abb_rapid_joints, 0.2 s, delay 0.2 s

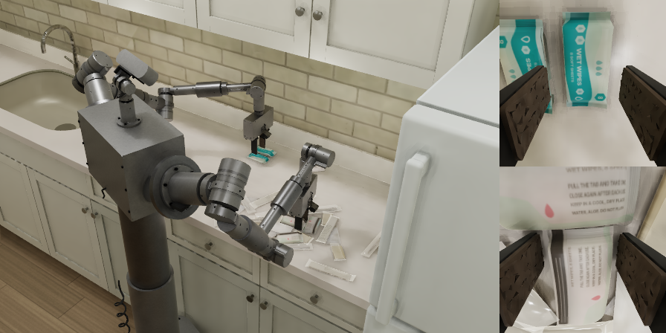R joints 137 -111 -78 -73 0 112 79, 472 -163 17, -1 0 -100, -87 -49 1, 50. L joints 29 89 -62 -59 -46 97 28, 598 260 59, 1 1 -100, -95 -32 -1, 47. Camera -553 -1268 1275, 48 67 -56, 81 -59 0
T_ROB_R: MoveAbsJ [137.2,-111.3,-78.4,-72.7,0.4,111.6,79.5], vmax, fine, tool0;
T_ROB_R: g_MoveTo 50.1;
T_ROB_L: MoveAbsJ [29.4,88.8,-61.6,-58.8,-45.8,97.4,28.1], vmax, fine, tool0;
T_ROB_L: g_MoveTo 47.3;

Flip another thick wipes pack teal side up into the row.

T_ROB_R: MoveAbsJ [137.2,-111.3,-78.5,-72.6,0.4,111.5,79.5], vmax, fine, tool0;
T_ROB_R: g_MoveTo 39.2;
T_ROB_L: MoveAbsJ [29.9,88.9,-61.6,-58.9,-45.7,97.0,27.9], vmax, fine, tool0;
T_ROB_L: g_MoveTo 47.2;
